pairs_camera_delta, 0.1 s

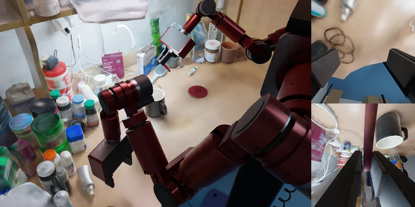R 26 -189 1130, -63 76 13, 54 56 -63, 12. L -109 201 762, 0 74 67, 52 -57 64, 77. Camera 798, 0 -75 -66

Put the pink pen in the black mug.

R: position x=-5 y=+7 z=-10 rotation rx=-1.0 ry=-0.8 rz=+0.9 grip=-5
